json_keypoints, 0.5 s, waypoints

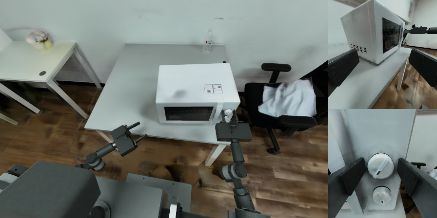R 602 -402 924, 99 12 0, 12 -99 0, 53. L 457 73 873, 67 -75 0, -75 -67 0, 86. Base. Camera 128 -187 1642, 53 17 -83, 18 -98 -9
{"right": {"points": [482.7, -416.8, 924.4, 597.4, -366.2, 924.2, 606.2, -438.4, 924.0]}, "left": {"points": [377.5, 162.8, 873.1, 417.7, 37.9, 873.2, 496.9, 108.5, 873.3]}, "base": [0.0, 0.0, 0.000]}

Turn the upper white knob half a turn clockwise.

{"right": {"points": [483.2, -417.0, 922.9, 598.7, -372.5, 922.5, 606.0, -432.3, 922.4]}, "left": {"points": [377.0, 162.4, 872.8, 417.9, 37.8, 873.8, 496.7, 108.6, 872.7]}}
